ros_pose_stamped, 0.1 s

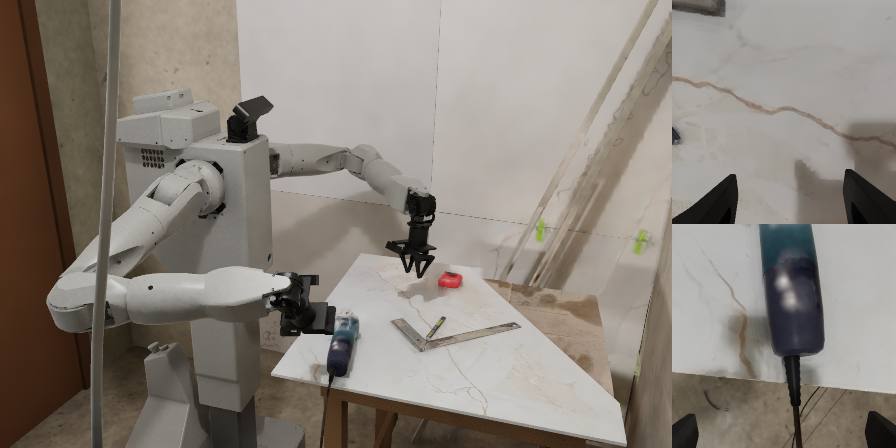R 444 -372 176, 6 63 -77, 99 7 14, 80. L 584 133 127, -5 -11 -99, -76 65 -3, 51. Base. Camera 868 -1533 893, -29 89 -34, 95 31 0
right_pose: {position: {x: 0.4444, y: -0.3720, z: 0.1757}, orientation: {x: -0.624, y: -0.705, z: -0.274, w: 0.198}}
right_gripper: {position: 0.0797}
left_pose: {position: {x: 0.5838, y: 0.1326, z: 0.1274}, orientation: {x: 0.418, y: -0.907, z: 0.037, w: 0.045}}
left_gripper: {position: 0.0515}
base: {forward: 0.0000, left: 0.0000, turn_left: 0.000}

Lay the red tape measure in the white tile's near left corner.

right_pose: {position: {x: 0.4446, y: -0.3717, z: 0.1763}, orientation: {x: -0.624, y: -0.705, z: -0.274, w: 0.198}}
right_gripper: {position: 0.0813}
left_pose: {position: {x: 0.5980, y: 0.1590, z: 0.1285}, orientation: {x: 0.448, y: -0.892, z: 0.040, w: 0.050}}
left_gripper: {position: 0.0595}
